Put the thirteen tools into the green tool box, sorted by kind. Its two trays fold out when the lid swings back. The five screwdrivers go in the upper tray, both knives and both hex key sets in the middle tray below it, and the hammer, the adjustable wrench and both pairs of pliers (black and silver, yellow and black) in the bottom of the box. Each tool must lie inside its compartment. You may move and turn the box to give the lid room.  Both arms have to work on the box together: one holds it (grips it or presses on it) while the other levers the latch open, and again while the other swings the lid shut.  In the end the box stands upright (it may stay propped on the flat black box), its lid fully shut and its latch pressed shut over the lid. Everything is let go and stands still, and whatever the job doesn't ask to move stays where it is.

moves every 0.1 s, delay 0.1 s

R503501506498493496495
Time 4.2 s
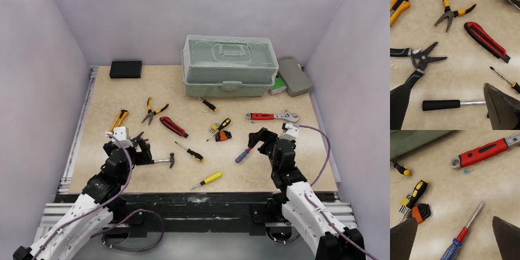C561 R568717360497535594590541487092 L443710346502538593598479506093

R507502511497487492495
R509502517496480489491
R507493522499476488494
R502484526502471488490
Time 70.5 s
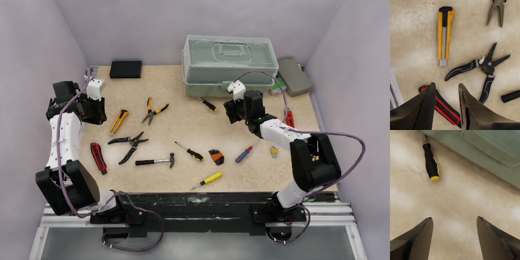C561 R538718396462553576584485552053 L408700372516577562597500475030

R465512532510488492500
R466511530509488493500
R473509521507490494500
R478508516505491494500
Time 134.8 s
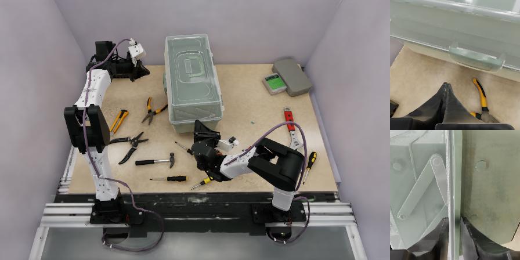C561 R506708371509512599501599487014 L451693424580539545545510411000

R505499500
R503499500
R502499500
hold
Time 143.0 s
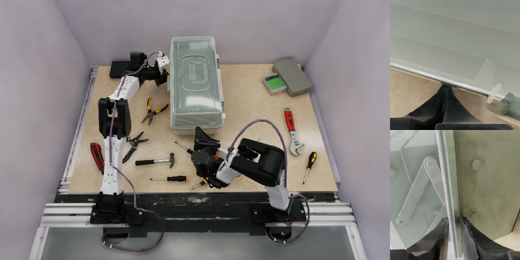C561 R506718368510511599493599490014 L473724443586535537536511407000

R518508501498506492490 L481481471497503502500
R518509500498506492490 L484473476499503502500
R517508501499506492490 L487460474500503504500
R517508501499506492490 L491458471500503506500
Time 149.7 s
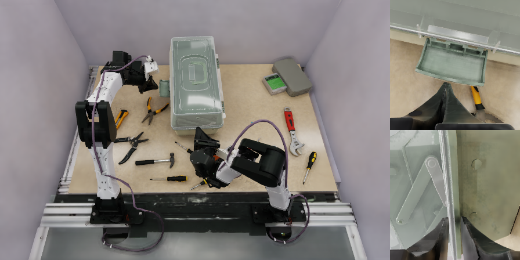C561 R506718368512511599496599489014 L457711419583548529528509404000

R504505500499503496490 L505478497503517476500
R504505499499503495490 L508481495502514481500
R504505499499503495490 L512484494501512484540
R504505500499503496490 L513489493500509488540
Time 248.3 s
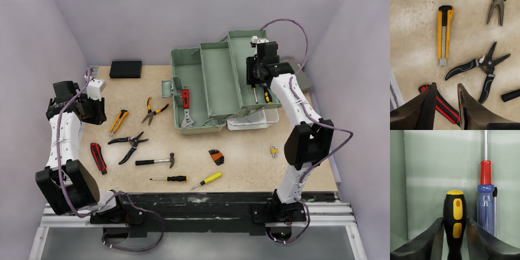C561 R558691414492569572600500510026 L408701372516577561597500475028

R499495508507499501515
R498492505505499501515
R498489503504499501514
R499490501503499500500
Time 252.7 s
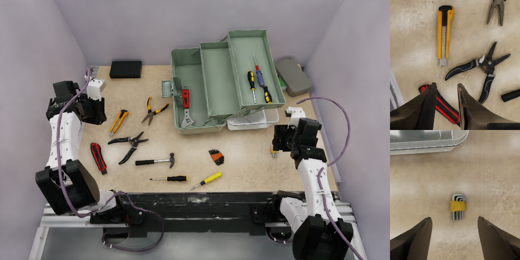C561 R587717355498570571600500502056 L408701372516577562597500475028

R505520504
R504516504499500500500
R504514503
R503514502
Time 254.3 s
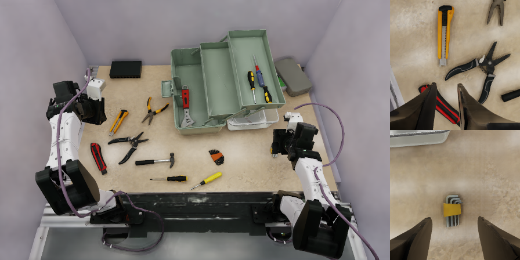C561 R590726355500572570600500501056 L408701372516577562597500475028

hold
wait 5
R496513501500499501500
R494528502500498501500
R494536501
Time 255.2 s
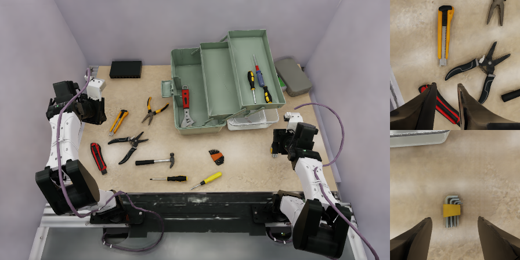C561 R590728356499571570600500501056 L408701372516577562597500475028

R494536502
R497524507504499500500
R498518511506499499500
R498513511505499499500
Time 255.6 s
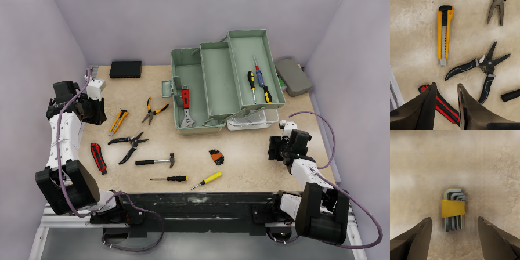C561 R589740354498574567600501501056 L408701372516577562597500475028

R498509510505499499500
R498503509504499499500
R497503503
R497503500
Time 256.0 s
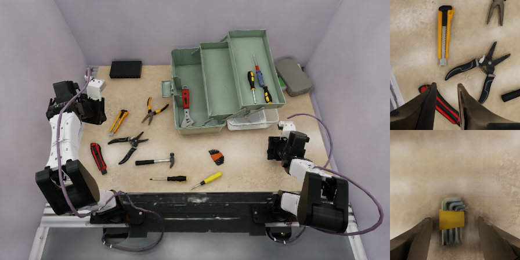C561 R589742356499571570600500502056 L408701372516577562597500475028

R496503498
R497503498499500501460
R497503498499500501460
R498503498499500500460
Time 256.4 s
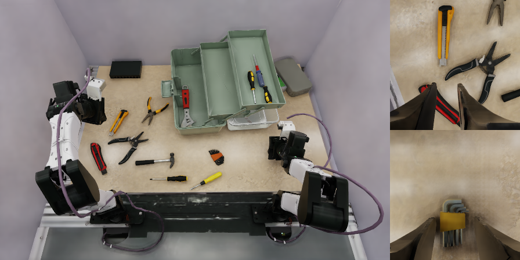C561 R589742357498571571600500503030 L408701372516577562597500475028

R498503498499500500471
R498503497499500500471
R500503497499501500471
R499484496
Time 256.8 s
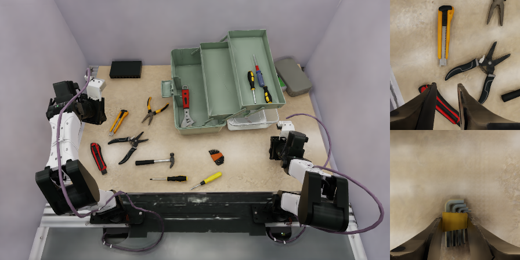C561 R588742357498570571600500503030 L408701372516577562597500475028

R498465494
R482450489499499500490
R469439490502498499490
R456442485501497499490
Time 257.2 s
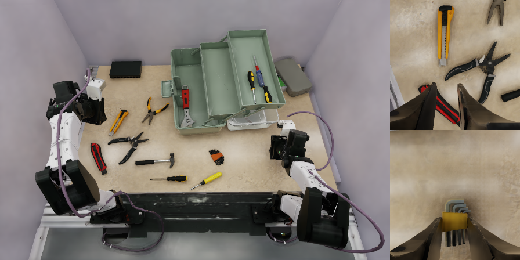C561 R583731355496569573600499506030 L408701372516577562597500475028

R453452478498499499490
R457455478496503498490
R459453482498505497490
R461449490500508497490
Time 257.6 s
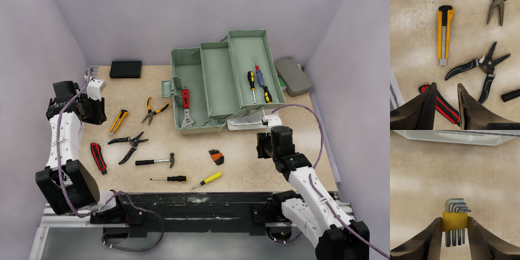C561 R564718349488570571598499518030 L408701372516577562597500475028

R463447496502509497490
R464447504503510496490
R464448509503510496490
R465448517504510495490
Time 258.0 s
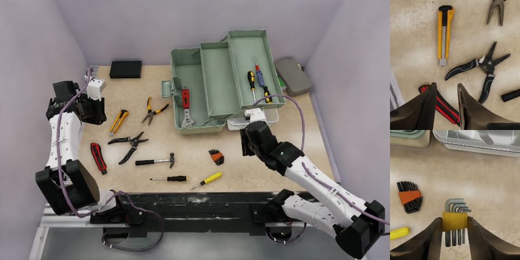C561 R547704348489571570598496520030 L408701372516577562597500475028

R466446523506510496490
R468447533506510495490
R470451539506510495490
R479459543506509494490
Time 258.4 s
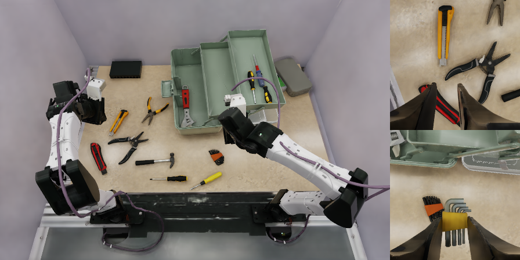C561 R531691356494569572599492515030 L408701372516577562597500475028

R486466542505508494490
R493470540505507494490
R499473543505508494490
R504476547505508494490
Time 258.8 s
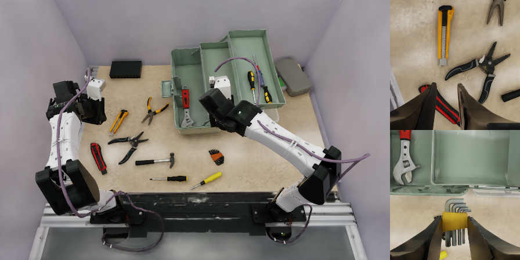C561 R522685368500568573599489510030 L408701372516577562597500475028

R508479548504508493490
R511482549504507493490
R514484549504506493490
R516486549504506493490
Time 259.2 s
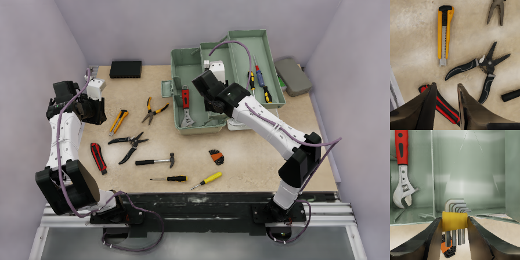C561 R521684383507567574599486504030 L408701372516577562597500475028

R519488549504506493490
R520489549504506493490
R521490545504506493490
R520488533503505494490
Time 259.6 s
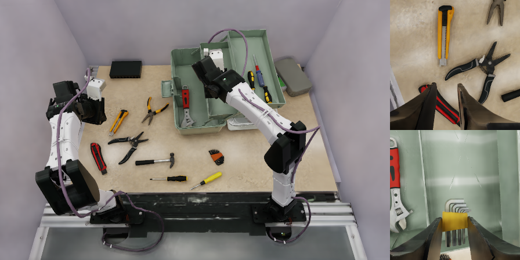C561 R523686398513567573598482499030 L408701372516577562597500475028

R519488527503504495490
R519487522503504495490
R519487522504504496490
R519488521503504496490
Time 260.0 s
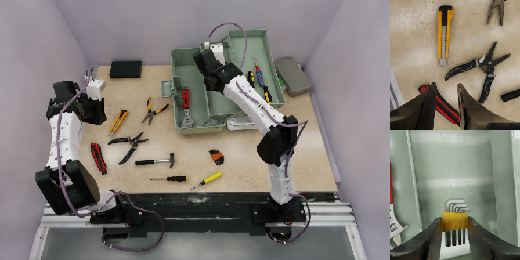C561 R524687405516566573598480497030 L408701372516577562597500475028

R518489518503503496490
R516487516503503496490
R516487514503503496490
R515486513503503497490
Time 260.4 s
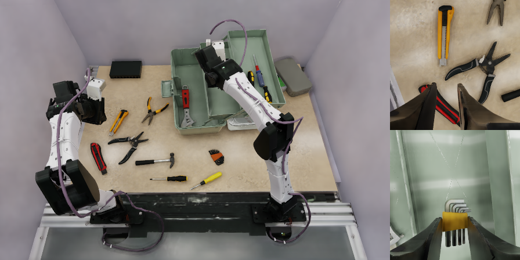C561 R526688409518566573598479495030 L408701372516577562597500475028

R516487513503503496490
R517487512503503496490
R515487509503503497490
R515486506503503497490
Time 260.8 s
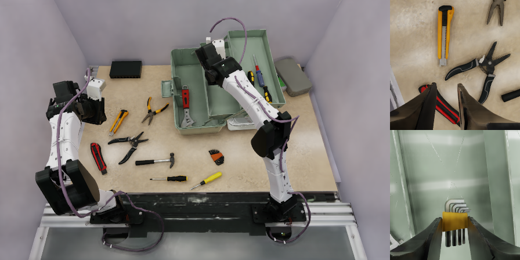C561 R527689412519566573597478495030 L408701372516577562597500475028

R514485505503503497490
R513484504504502497490
R513484505504502497490
R513485504504502497490
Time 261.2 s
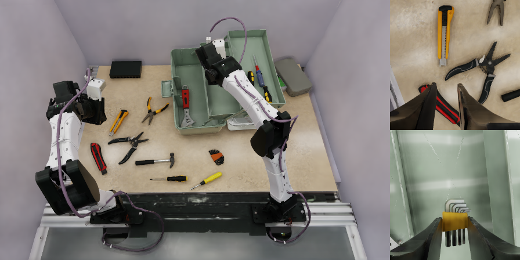C561 R527689412519566573597477495030 L408701372516577562597500475028

R512485504504503498490
R509486503503502499490
R504488501503501500490
R501493499
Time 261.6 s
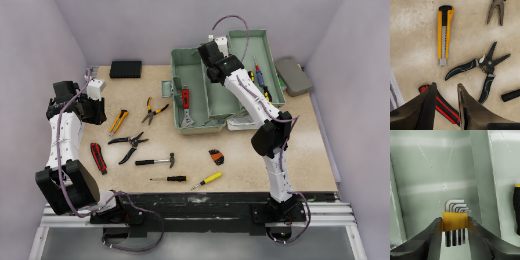C561 R530685414522563574597476491030 L408701372516577562597500475028

R500499498
R499499498
R499499498
R499499498
R499499498
R499499498
R499499498
R499499498
R499499498
R499499498
R502512501
R504525503
